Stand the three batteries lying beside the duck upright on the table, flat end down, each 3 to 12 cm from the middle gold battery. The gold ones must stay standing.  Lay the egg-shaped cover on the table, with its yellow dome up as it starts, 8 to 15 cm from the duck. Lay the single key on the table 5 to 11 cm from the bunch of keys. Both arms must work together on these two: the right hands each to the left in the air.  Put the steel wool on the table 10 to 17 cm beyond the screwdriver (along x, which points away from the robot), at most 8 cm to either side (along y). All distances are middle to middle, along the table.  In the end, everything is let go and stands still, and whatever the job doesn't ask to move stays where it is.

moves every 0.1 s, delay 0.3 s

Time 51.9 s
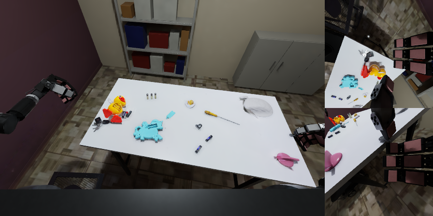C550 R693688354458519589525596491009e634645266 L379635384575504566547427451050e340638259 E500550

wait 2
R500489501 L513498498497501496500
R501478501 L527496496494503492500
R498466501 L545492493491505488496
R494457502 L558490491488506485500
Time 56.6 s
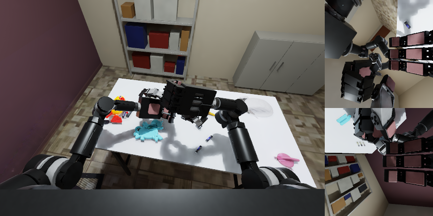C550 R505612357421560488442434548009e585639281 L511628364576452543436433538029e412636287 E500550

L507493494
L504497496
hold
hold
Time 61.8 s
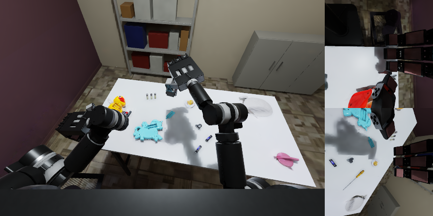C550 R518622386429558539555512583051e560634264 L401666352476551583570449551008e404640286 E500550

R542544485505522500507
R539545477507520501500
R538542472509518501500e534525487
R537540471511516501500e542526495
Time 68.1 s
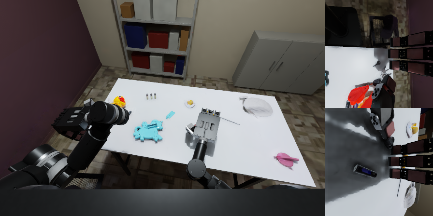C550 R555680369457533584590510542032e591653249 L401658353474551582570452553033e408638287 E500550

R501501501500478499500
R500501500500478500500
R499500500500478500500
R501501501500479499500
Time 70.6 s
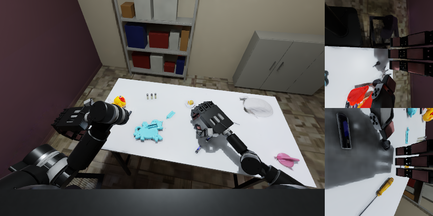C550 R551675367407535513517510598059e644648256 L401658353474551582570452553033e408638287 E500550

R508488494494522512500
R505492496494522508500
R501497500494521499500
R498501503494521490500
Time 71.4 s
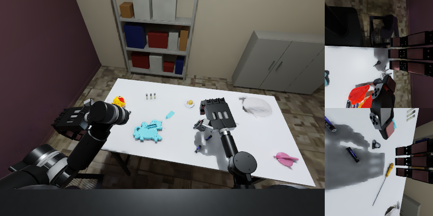C550 R555662367425536556564518575059e570643224 L401658353474551582570452553033e408638287 E500550

R493504508492521485500
R492501510495518485500 L500503500
R494499509497511488500 L500502500
R497497507498507493500
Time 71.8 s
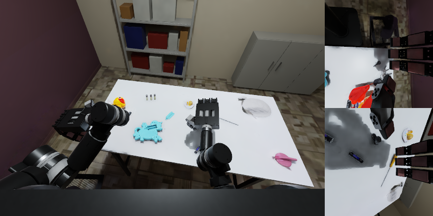C552 R557670366459558570588505548059e564642228 L404663349474552582570452553033e411641282 E500550

R499499503499504497500e504501518
R499497502
R501499500
hold
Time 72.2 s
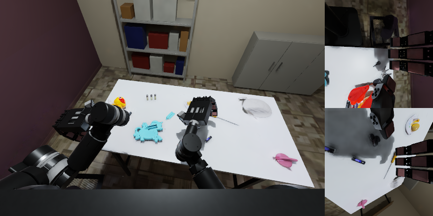C552 R555671368480566572594493532059e564642244 L404663349474551582570452553033e411641282 E500550

hold
R499506490500502500500
R499511480500503500500
R499518484e512508501
R500524491499502499500e516509510
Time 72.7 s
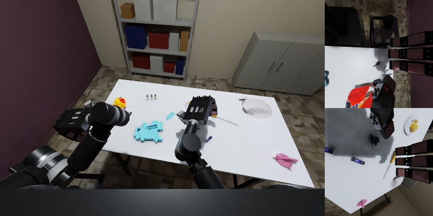C552 R555671368481566573595493531059e565643245 L404663349474551582570452553033e411641282 E500550

R502521498
R500519501
R503514501
R504508502e514506509
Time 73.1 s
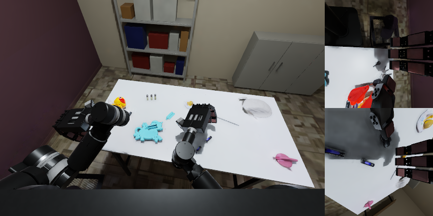C552 R555680362484566573596493528059e568645246 L404663349474551582570452553033e411641282 E500550

R502504501e512506508
R501499502
hold
hold
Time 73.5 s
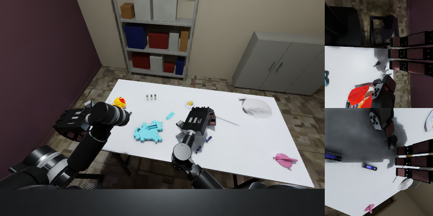C552 R556685362484567573596493528059e571646249 L404663349474551582570452553033e411641282 E500550

R500500500500500500460
R500500500500500500460
hold
hold
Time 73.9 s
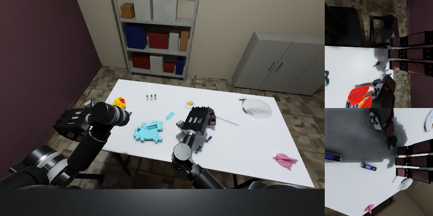C552 R556685362484567573596492528039e572647250 L404663349474551582570452553033e411641282 E500550

hold
hold
hold
hold
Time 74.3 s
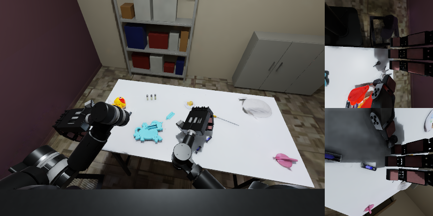C552 R556685362484567573596492528019e572647250 L404663349474551582570452553033e411641282 E500550

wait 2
R501494501
R503487503
R503487503
R502489502e510504506
R501494501e510504506
R500497502
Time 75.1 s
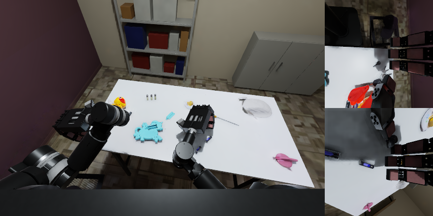C552 R557682363484567573596492528019e572647250 L404663349474551582570452553033e411641282 E500550

hold
hold
R507491507501499501500
R513482514
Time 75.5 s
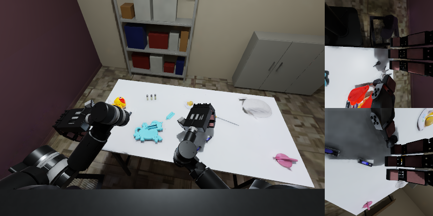C552 R557680364484567573596492528019e575648251 L404663349474551582570452553033e411641282 E500550

R531486522506498502500
R545491529511496505500e553518509
R553496530511496505500e560516512
R555496534512495504500
R548500540506498501500
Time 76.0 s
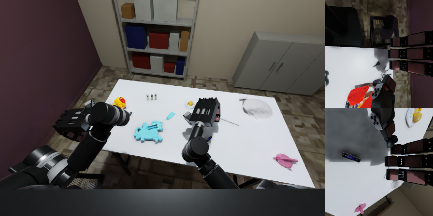C552 R566674372479560577595494531019e583651253 L404663349474551582570452553033e411641282 E500550

R540501545499501498500
R530500553493504496500
R524501558488506495500
R514505550489504496500
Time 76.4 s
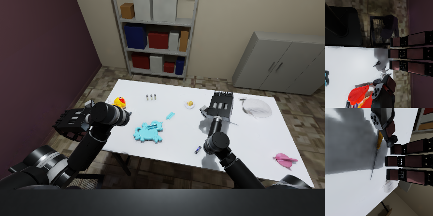C552 R587674388472550582594495535019e602653262 L404663349474551582570452553033e411641282 E500550

R510509539492504497500
R505515520496502498500
R500519506
R501517501
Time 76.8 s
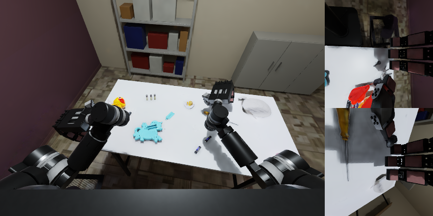C552 R597677410482564574595493529019e598643282 L404663349474551582570452553033e411641282 E500550

R501510500
R500505500
hold
hold
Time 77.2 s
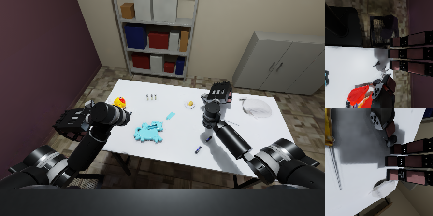C552 R598684414483566573595493529019e595638289 L404663349474551582570452553033e411641282 E500550

hold
R499499500500500500540 L500496504502505498500
R498498499500500500540 L500492507504511496500
R498497499500500500510 L499488511506516494506
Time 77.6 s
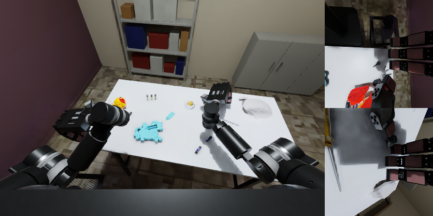C552 R598685414483566573595493529019e595638289 L404663349474551582570452553033e410642282 E500550

R498498499 L499484515508521493506
R498493499 L498483516508522493500
R498489499 L498483516508521493500
R498478498 L497483515508521492507
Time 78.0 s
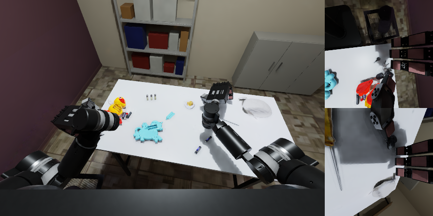C552 R597684413483566573595492529059e595638289 L404659354496546589575443533038e403645278 E500550

R498468498 L496483515508521492507
R488474484500492501500 L497483516508522493500
R478481469501485500500 L496483515508522493500
R474490457501482501500 L495483515508521493506e452496479
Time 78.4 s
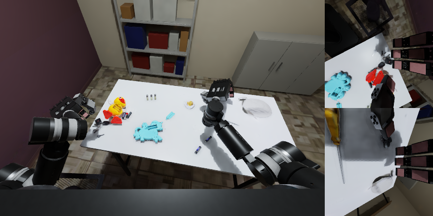C552 R596676413483566573595492529059e596640285 L404651361532533589573432499045e385649272 E500550

R469493452500479501500 L496484516508521493506e452492480
R470494451501479500500 L496485515507520493500
R471495451501479499500 L495485515507519494500
R469494451500478500500 L496490511505513496500
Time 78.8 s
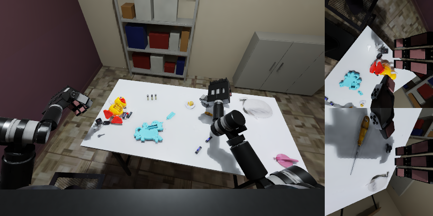C552 R585668398466566567585491552058e605651268 L405643368565516574558427465050e364648264 E500550

R469493452501478500500 L496494506503507498500
R472493456501480499500 L499497503501504498500
R474493458500481499500
R482494471501486499500
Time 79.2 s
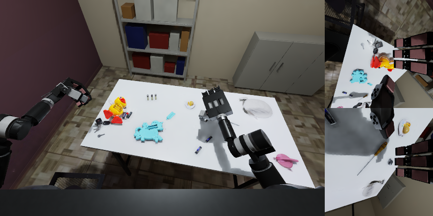C552 R570665377445565552563490577058e624656253 L404638374582504557541427446050e347643259 E500550

R491497484501492499500
R495499493500497500500
hold
hold
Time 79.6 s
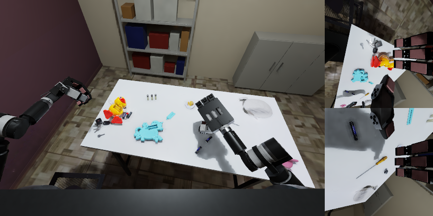C552 R560662361435566538542489590058e641653251 L403638374583503556539426445050e345642258 E500550

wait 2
B505500502
B510499504
B515499506
B519499507
B521499508
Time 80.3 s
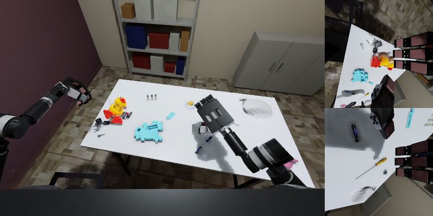C552 R560662360434566537540489591058e642653251 L403638374583503555539426445050e345642259 E500550

B522499509
B522500509
B522500509
B521500510
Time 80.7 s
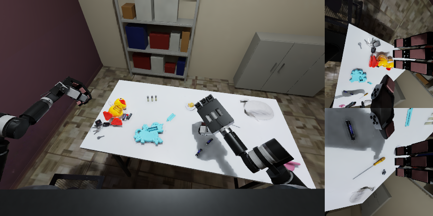C551 R561659363434566537540489591058e643650253 L405634377583503555539426445050e346638261 E500550

B521501510
B521501510
B522501509
B522501509
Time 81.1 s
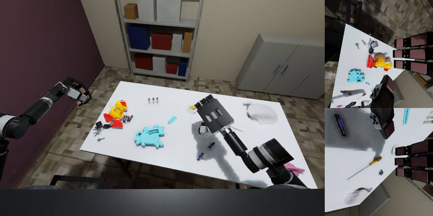C550 R558659361435566538541489591058e640650251 L402635376584503555539426445050e342639261 E500550

B522501509
B522501509
B522501510
B522501510
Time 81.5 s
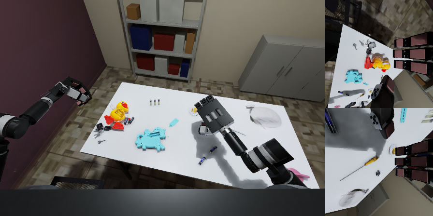C551 R558659360435566538541489591058e640649250 L402634375584503555539426445050e342638260 E500550

B522501510
B522501510
B521501509
B521501509
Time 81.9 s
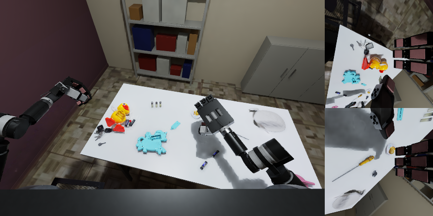C550 R559664361434566537540489591058e642655252 L403639375583503556539426445050e344643259 E500550

B521501509
B522500510
B522500510
B522500510
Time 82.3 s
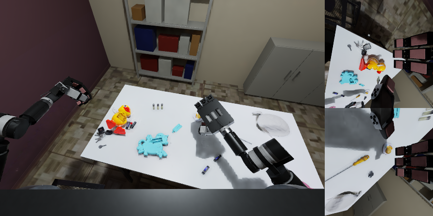C551 R558660361434566537540489591058e641651252 L402636375583503556539426445050e343640259 E500550

B522501510
B522501509
B522501509
B522501509
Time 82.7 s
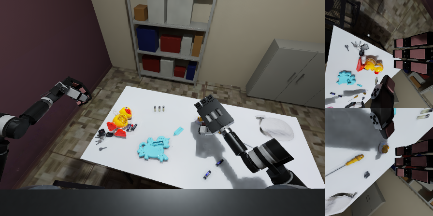C550 R559660363434566537540489591058e642651253 L403635377583503555539426445050e344639261 E500550

B522501509
B522501510
B522501510
B521501510
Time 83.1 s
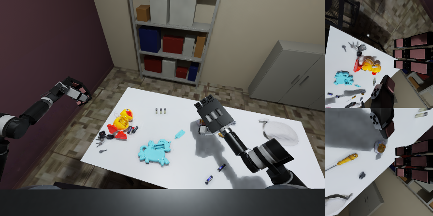C550 R557661361435566538541489591058e638651251 L400636376584503555539426445050e341640261 E500550

B521501509
B521500509
B517501507
B512501505
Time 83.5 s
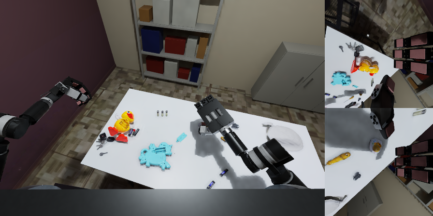C551 R558658362434566537540489591058e640649252 L402634377583503555539426445050e343638261 E500550

B508501503
hold
hold
hold
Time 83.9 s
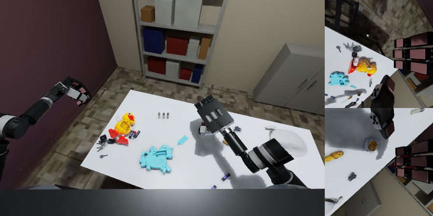C550 R558659363434566537540489591058e640650253 L402634377583503555539426445050e343638261 E500550

hold
R500500500e501500501 L500501500e501501500
R500501500e501501501 L500502500e501502500
R500502500e500503500 L500502499e500502501
R500503500e500503500 L500502500e500503501
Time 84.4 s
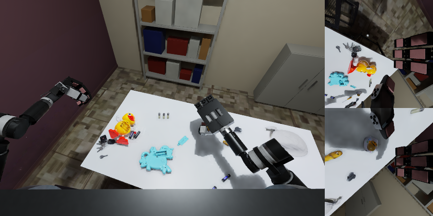C550 R558659362434565537541489591058e640650252 L402634377583503555539426445050e343638261 E500550

R500503500e501504501 L500502500e500504502
R500502500e501505501 L500502500e499504503
R500503500e500504500 L500503500e500504501
R500503500e501503500 L500503500e500504501
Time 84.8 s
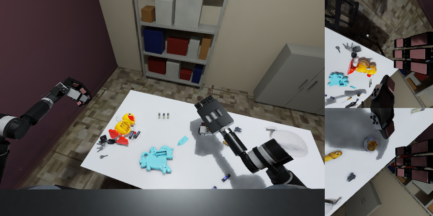C550 R558660363435566537541489591058e640650252 L402635377583503555539426445050e343639260 E500550

R500503500e501504501 L500504500e500504501
R500503500e501505501 L500503500e500505502
R500502500e501505501 Le500504503
Re500502500 Le500502501
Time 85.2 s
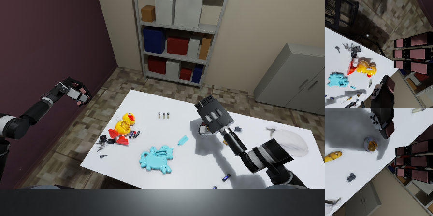C550 R559660363434566537541489591058e641650253 L402635377583503555539426445050e344639261 E500550

Re501500500 Le500501500
Re501500500 Le500501500
Re500500500 Le500500501
hold
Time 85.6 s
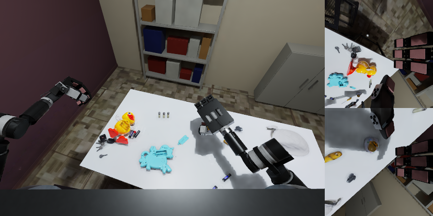C550 R558659363434566537540489591058e641650253 L402634377583503555539426445050e344639261 E500550

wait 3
R511504498500501500500
R521508496500503500500
R525515496500503500500
R525519495500503500500
R516525497
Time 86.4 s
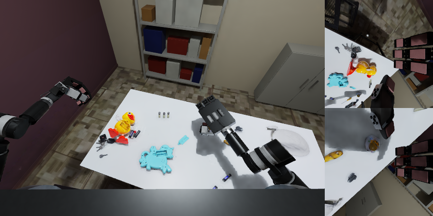C550 R562660362435565538542489590058e642650251 L402634377583503555539426445050e344639261 E500550

R505529499
R501525500
R500521500
R501515501
